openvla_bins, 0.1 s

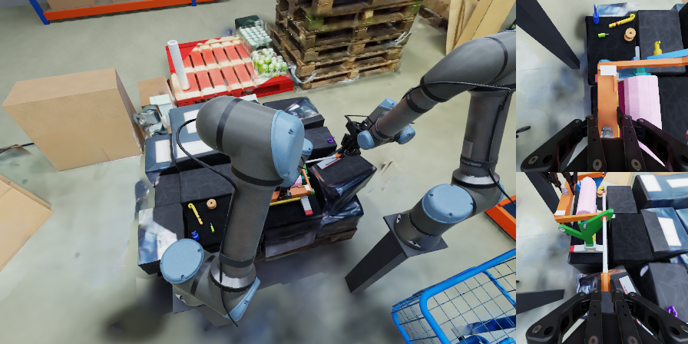R 408 -85 1244, -49 61 63, -21 -78 59, 19. L 91 102 1135, -24 62 74, -22 -78 59, 37. Camera 1146, -1 -61 -79

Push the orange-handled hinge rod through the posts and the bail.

126 128 128 128 128 128 1 128 128 128 128 128 128 0
